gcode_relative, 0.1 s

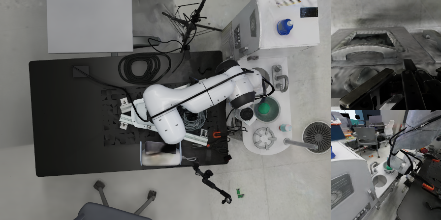R 470 2 -39, 10 6 -99, -4 100 5, 0. Camera -58 22 2029, 5 0 -100, 100 -3 5

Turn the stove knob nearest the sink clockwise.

G91 G1 X0.1 Y0.0 Z8.8 A0.0 B0.0 C0.0 S0.2
